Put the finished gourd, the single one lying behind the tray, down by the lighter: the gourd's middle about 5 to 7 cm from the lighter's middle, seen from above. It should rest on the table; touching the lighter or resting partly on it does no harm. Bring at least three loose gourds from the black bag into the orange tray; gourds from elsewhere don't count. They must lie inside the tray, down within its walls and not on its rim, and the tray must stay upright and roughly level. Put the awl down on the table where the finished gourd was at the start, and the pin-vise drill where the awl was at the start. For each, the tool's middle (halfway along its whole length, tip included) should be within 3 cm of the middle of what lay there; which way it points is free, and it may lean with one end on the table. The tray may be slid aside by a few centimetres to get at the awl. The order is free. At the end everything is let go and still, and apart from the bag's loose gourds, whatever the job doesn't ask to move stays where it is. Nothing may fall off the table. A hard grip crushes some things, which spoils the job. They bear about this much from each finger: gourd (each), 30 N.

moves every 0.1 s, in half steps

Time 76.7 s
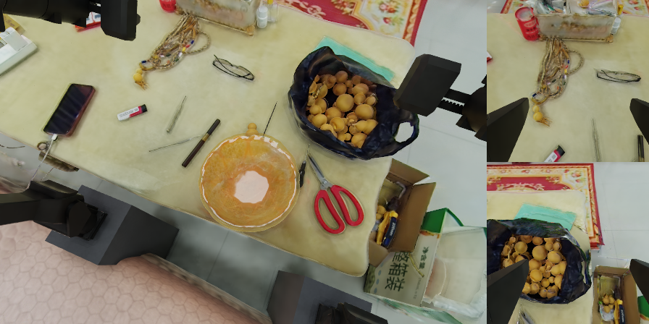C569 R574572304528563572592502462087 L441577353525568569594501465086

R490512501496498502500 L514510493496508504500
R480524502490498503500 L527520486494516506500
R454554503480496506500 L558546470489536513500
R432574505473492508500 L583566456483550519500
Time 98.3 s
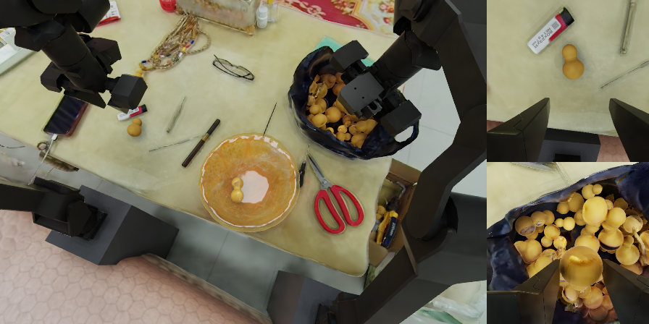C569 R557611325492599515444483581033 L428613325500600499597500474050

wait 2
R485500493500508500500
R469502484498514500500
R435506463492532503500
R408506447490546503500
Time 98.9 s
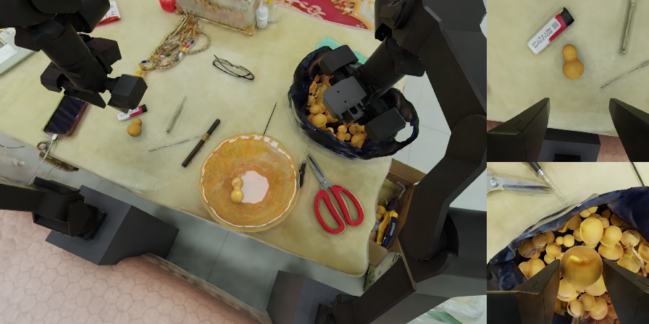C569 R548612320494599513456486589033 L428613325500600499597500474050

R385508437488558503500
R377508433488562505500
R374508429486562505500
R374506429486562505500
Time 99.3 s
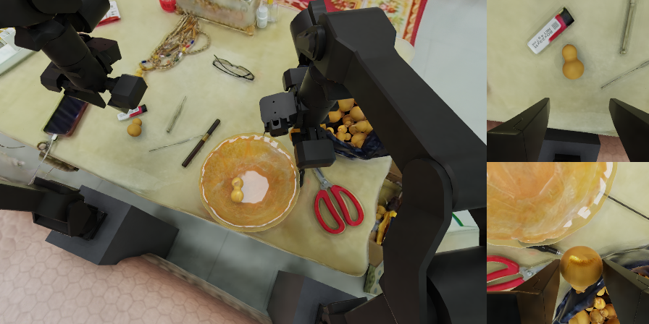C569 R523613307498600506497494600033 L428612325500600499597500474050

R387520434488556503500
R395534442488552503500
R435562463492534503500
R467582482496518500500
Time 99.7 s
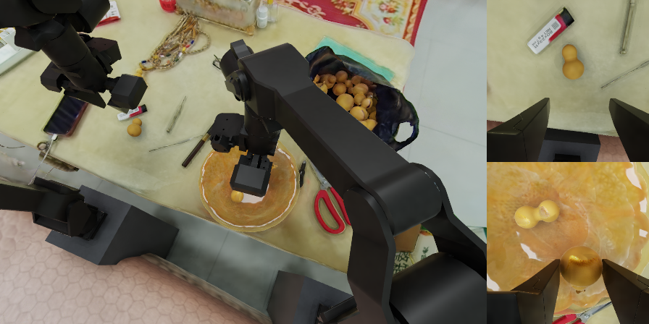C569 R506621297499600500527500596033 L428612325500600499597500474050

R492580497
R496562500
R498540502
R500530502
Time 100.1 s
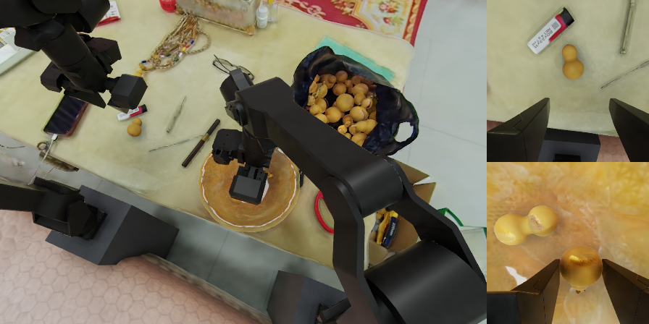C569 R505632296500600500528501596033 L428612325500600499597500474050

R500516500500500500514
R500508500500500500514
R502502500500500500509
hold
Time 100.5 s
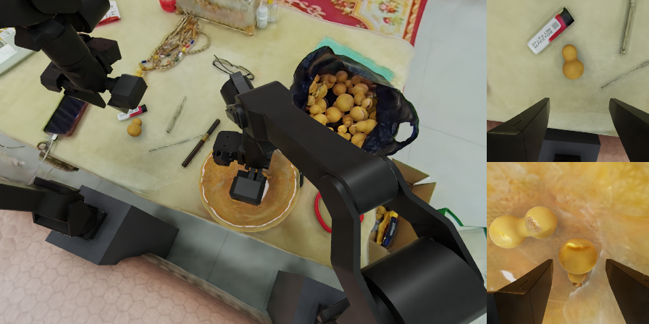C569 R505634296499600500528500596045 L428612325500600499597500474050

hold
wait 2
R500484500
R502468500
R523440512500480498500
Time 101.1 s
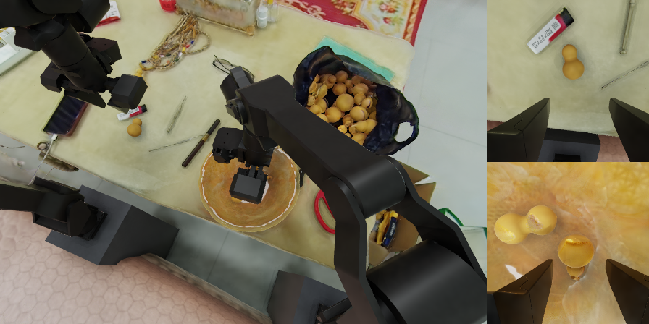C569 R506630297499600500527500596045 L428612325500600499597500474050

R544422521498464496500
R579432542500442494495
R608452554497430492495
R623474565497424490492
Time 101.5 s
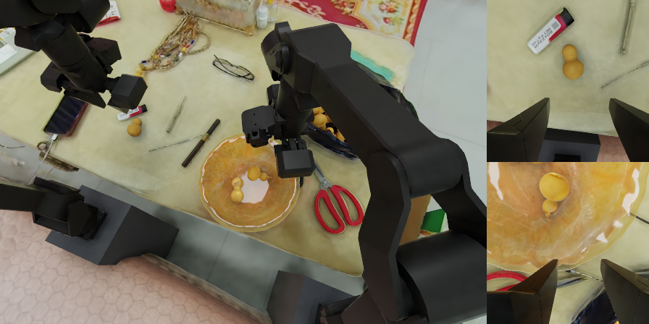C569 R523618306502600498486502599038 L428613325500600499597500474050

R625484565495424490495
R623490565495428492493
R623490567497430492500
R600508549498446494500
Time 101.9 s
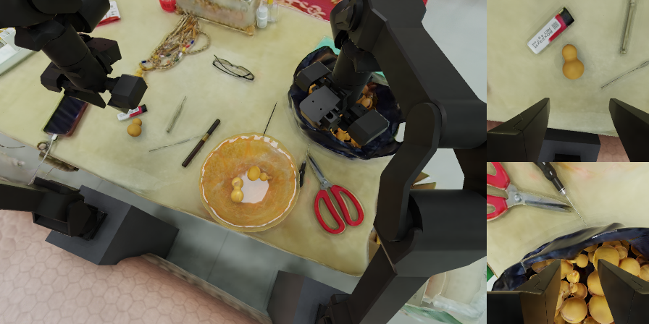C569 R548617318506600497441506580031 L428613325500600499597500474050

R579524536498462494500
R546530519498482498500
R525524508500492498500
R506512504
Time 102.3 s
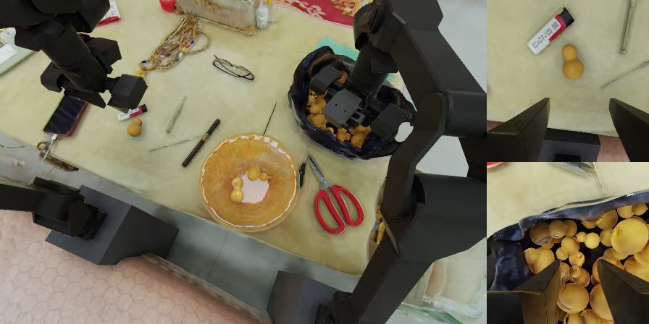C569 R556622322508600497431507572031 L428613325500600499597500474050

R500506500
hold
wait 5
R506512502
R514524503
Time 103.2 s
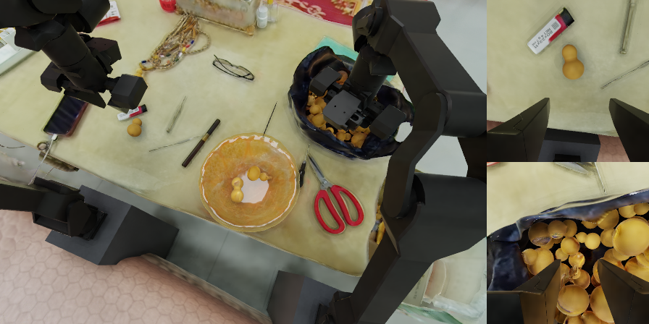C569 R557623322508600497431507572031 L428613325500600499597500474050

R520548500
R524564500
R514558501
R508544501
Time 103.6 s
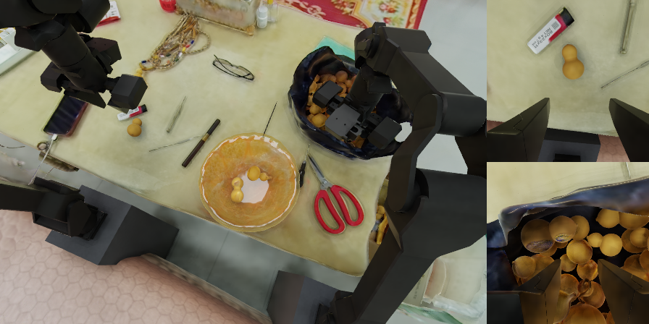C569 R561634322508600498431507572031 L428613325500600499597500474050

R500530502
R502524498
R500512500500500500495
R500504498500500500495
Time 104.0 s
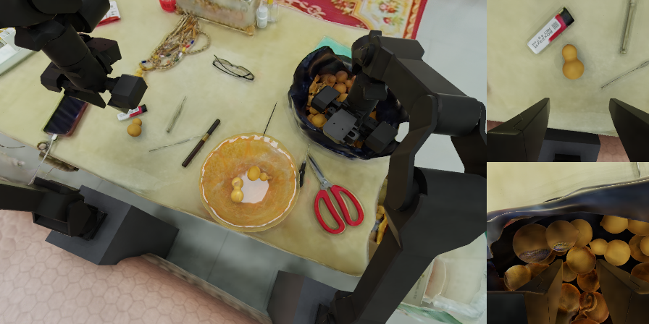C569 R561637322508600498431507572027 L428613325500600499597500474050

R498504498500498502492
R500504500500500502492
R500504498498500500495
R500504500498500500493
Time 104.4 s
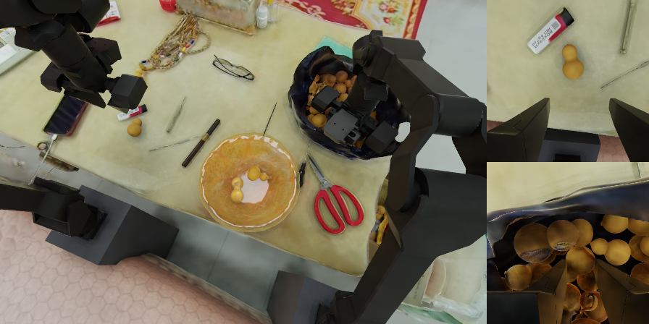C569 R561637322508600498431507572022 L428613325500600499597500474050

R498504498500500500495
R498502500500500500495
R498484500500500500506
R496468498
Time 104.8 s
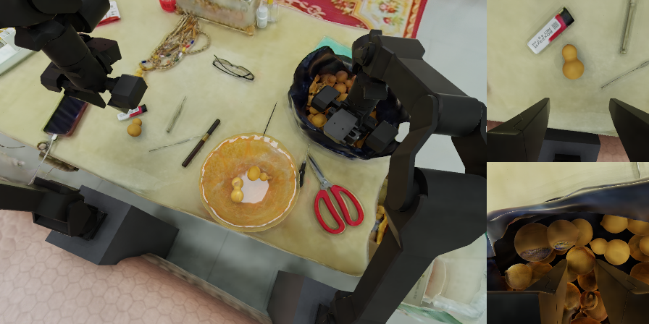C569 R561636322508600498431507572021 L428613325500600499597500474050

R486444497
R480424496
R469414494
R467410492
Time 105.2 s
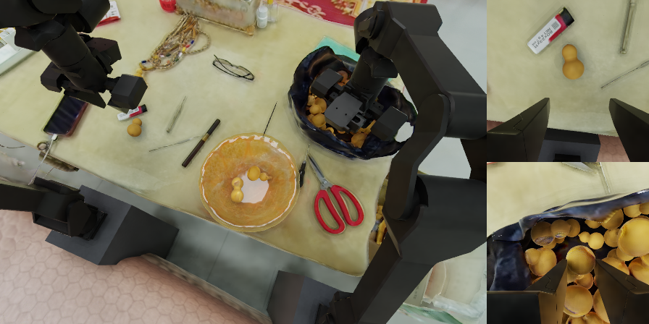C569 R556621321508600498431507572021 L428613325500600499597500474050

R475432494
R486458495
R494482498
R498494500
